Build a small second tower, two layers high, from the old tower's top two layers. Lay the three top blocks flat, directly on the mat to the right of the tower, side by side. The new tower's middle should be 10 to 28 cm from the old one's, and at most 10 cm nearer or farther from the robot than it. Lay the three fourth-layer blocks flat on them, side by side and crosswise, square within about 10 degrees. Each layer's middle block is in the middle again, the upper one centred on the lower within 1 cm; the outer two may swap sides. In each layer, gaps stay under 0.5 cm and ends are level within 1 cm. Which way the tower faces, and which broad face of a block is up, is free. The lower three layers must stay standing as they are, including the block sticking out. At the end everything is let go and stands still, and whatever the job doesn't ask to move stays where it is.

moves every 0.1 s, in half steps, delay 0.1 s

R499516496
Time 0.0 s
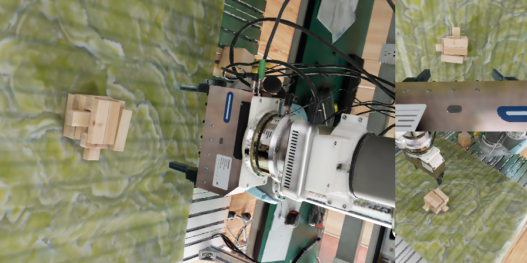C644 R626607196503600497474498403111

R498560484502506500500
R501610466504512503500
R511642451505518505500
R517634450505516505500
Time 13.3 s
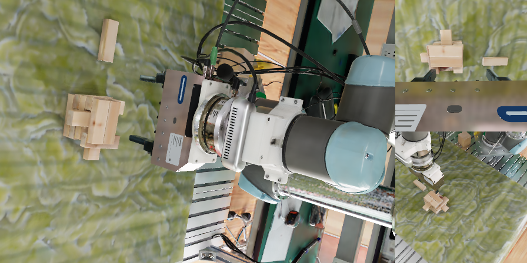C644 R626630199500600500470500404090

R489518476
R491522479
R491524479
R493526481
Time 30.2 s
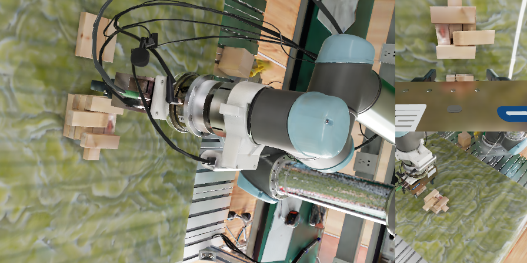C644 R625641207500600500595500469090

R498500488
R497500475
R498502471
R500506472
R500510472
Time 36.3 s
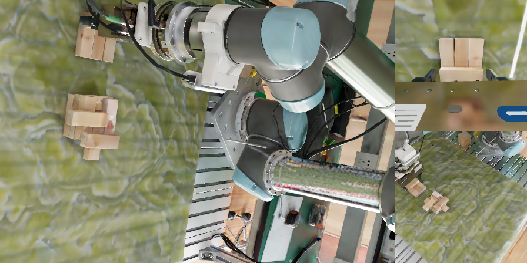C644 R633656231500600500596499472089

R498482500
R496468497
R485450476
R476442454
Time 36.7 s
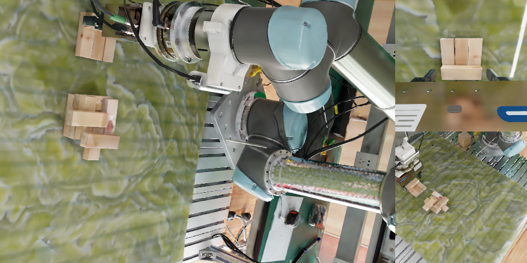C644 R633652231501600499596499471090

R463436430
R460436424
R457438417
R459440420
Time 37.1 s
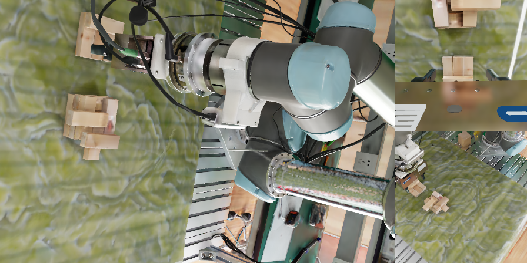C644 R627642219501600499596499471090

R467452435
R473462450
R485480474
R493488489
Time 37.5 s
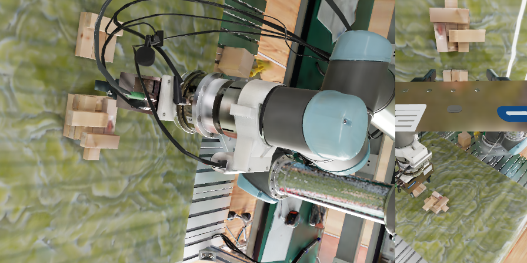C644 R621634208500600499596499471090

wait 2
R495500489
R489502480
R487502476
R487506478
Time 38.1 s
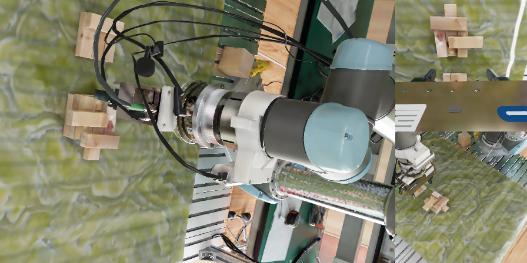C644 R620633205500600499596499472090

R487510478
R487510480
R489514480
R489518478
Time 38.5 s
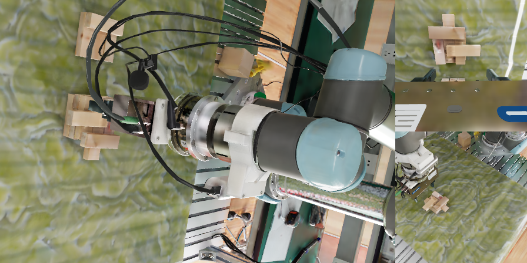C644 R618634201500600499596500472090

R491518481
R493522481
R492524483
R492524485
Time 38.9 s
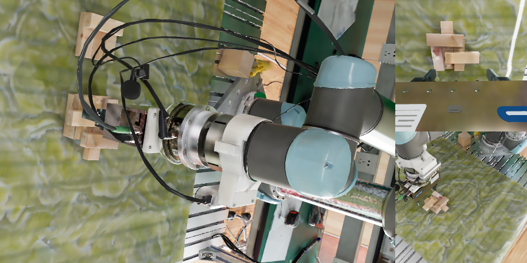C644 R616637198500600500596500472090

R494526487
R496528487
R496528487
R497528492
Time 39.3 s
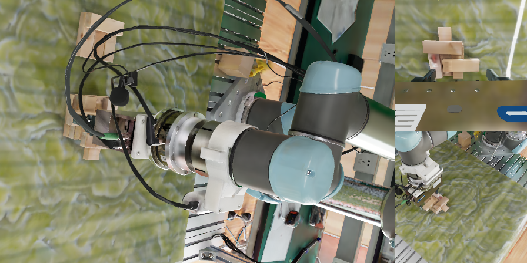C644 R615641195500600500596500472090

R497532495
R499530496
R500526498
R502524498
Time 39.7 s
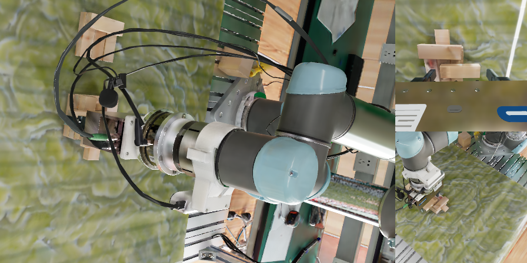C644 R614645195500600500596500472090

R502518500
R500510500
R500504500500498500472
R500504500500498500472
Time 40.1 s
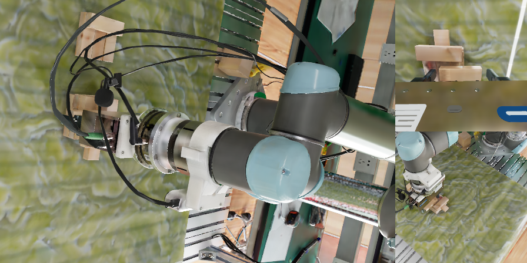C644 R614648194500600499596500472080

R500504500500498500483
R500502500500500500489
R500502500500500500489
R500502500500500500489
R502490500
R502478500
R510456516
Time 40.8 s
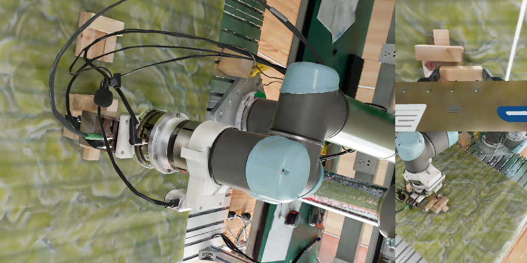C644 R614647194500600499596500472074

R514440530
R521446541
R519458539
R511478526
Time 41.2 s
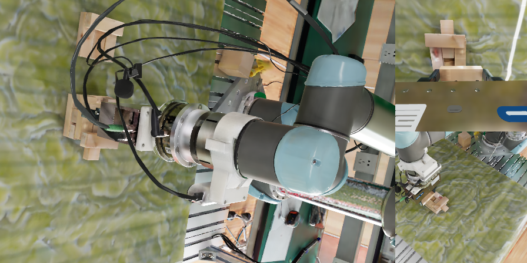C644 R617639199500600499596499472074

R505486511
R500496500
R500496500
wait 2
R523522550
R574568639
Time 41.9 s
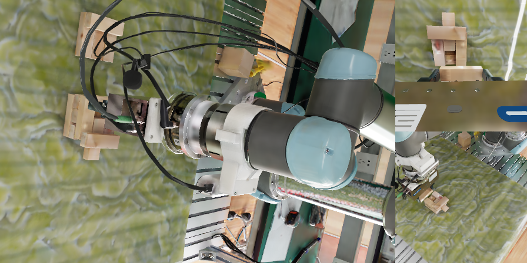C644 R618637202500600500596500472074

R599588675
R571560615
R522520533
hold
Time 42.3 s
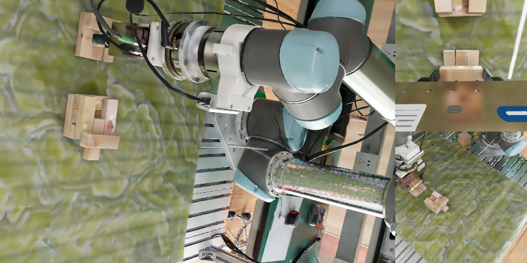C644 R631648225500600500596500472074

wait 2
R498514498
R500526500
R500526500
R502524500
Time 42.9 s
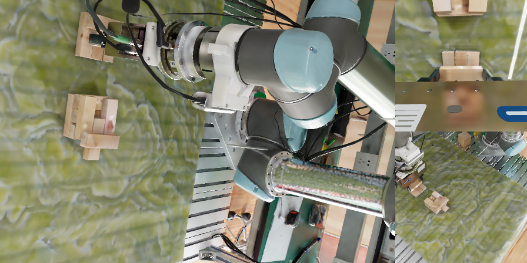C644 R631651225500600500596500472074

R502522502
R501522504
R503516506
R503508506
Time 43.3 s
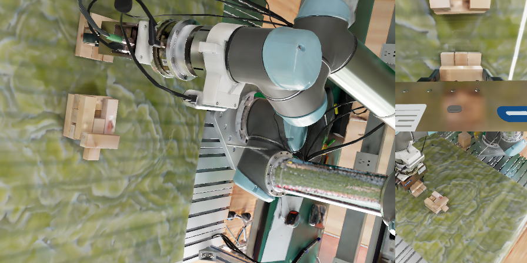C644 R631654225500600500596500472074

R501506504
R500504502500500500517
R500502500500500500517
R500498500500500500513
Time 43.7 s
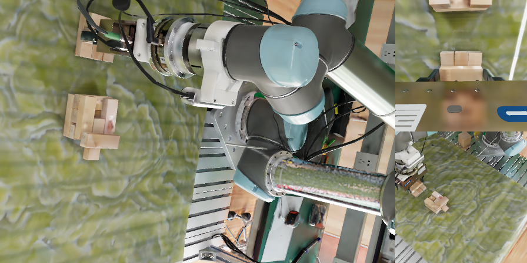C644 R631655225500600500596500472082

hold
R500484498
R498470498
R491450475
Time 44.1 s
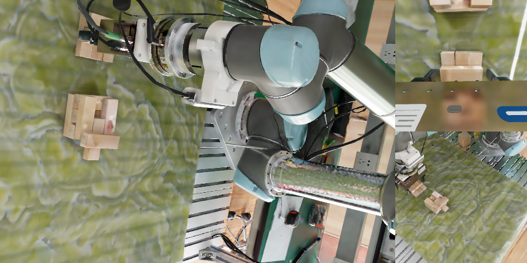C644 R632654225500600499596499472090

R486442452502502500500
R478436426
R477436418502504500500
R476438414
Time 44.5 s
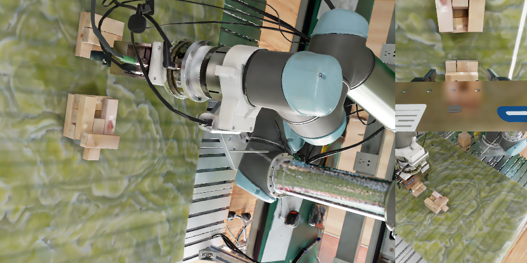C644 R629645216500600500596500471090

R477440416500504500500
R481450433
R485460447
R492478473
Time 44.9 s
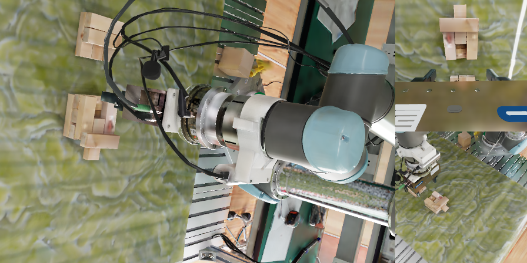C644 R625635202501600499595499469090

R497490490
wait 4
R497498490
R493500477500502500500
R492502471
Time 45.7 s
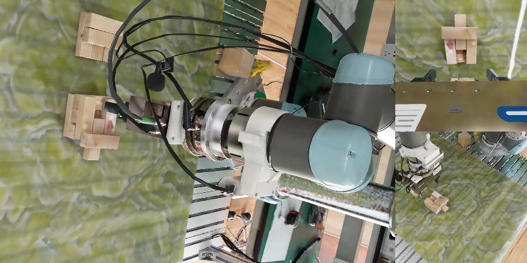C644 R624633199500600500595500469090

R492506471
R492510471
R492510471
R494512473
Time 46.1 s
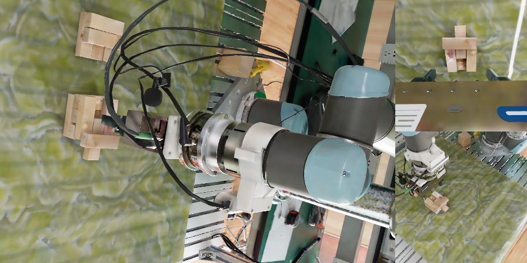C644 R623634193500600500595500469090

R494516473
R493518475
R493520475
R493522475
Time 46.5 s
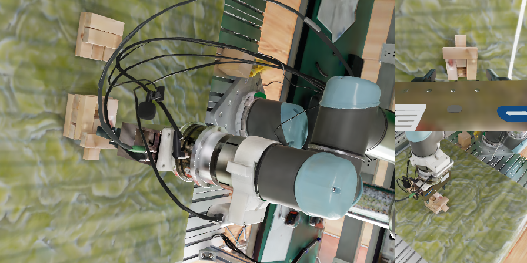C644 R622636189500600500595500469090

R495522477
R497524479
R497528481
R496528483
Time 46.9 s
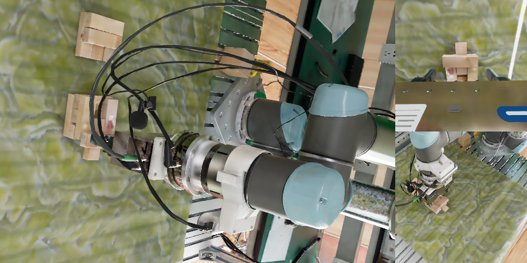C644 R621639185500600499595500469090

R498530488
R499532492
R499532494
R499528496
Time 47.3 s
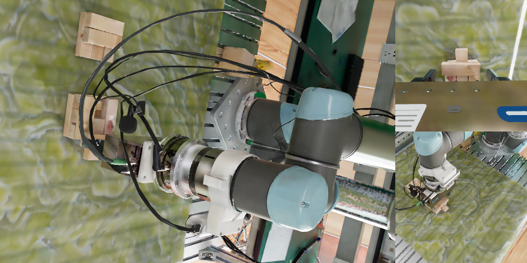C644 R620644183500600499595500469090

R500526498
R500518498
R500510498
R500504500502502500473
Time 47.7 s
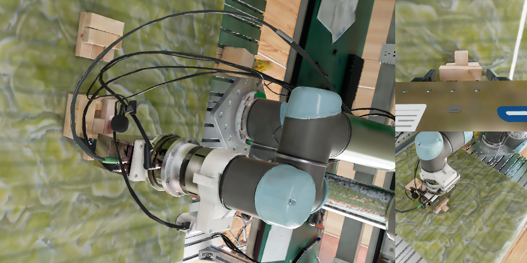C644 R620648183500600499595500469090

R500504500502502500473
R502504500500500500483
R502502498500500500489
R502502498500500500489
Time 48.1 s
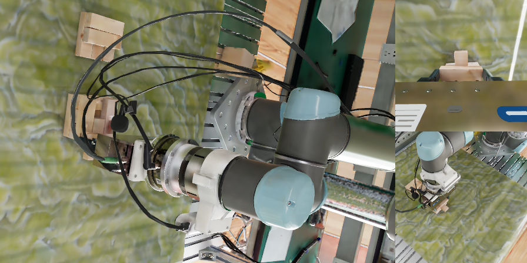C644 R620648183500600500595500468074

R502502498500500500489
R502488498
R502476500
R504454515500498498490
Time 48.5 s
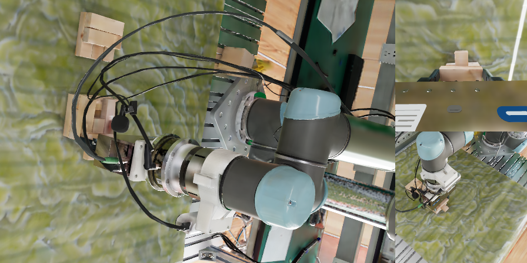C644 R620647183500600500595500468074

R506442533500494500490
R510448544500494500490
R512462544500494500490
R505480525
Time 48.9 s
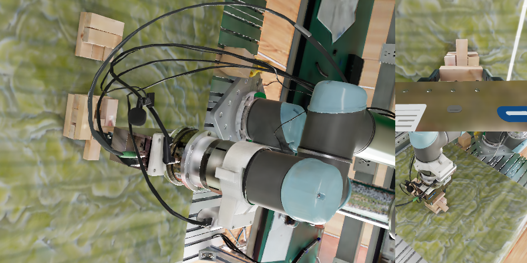C644 R622639188500600500596500471074

R500488512
hold
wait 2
R505514535
R523548612
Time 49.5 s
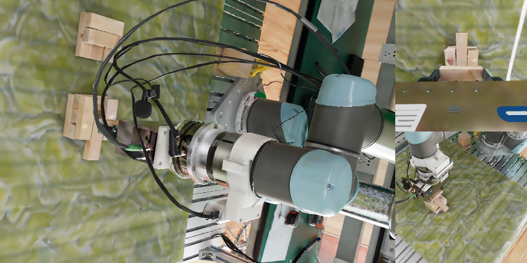C644 R622637191501600500596500472074

R546580682
R551578671
R532544591
R511516524
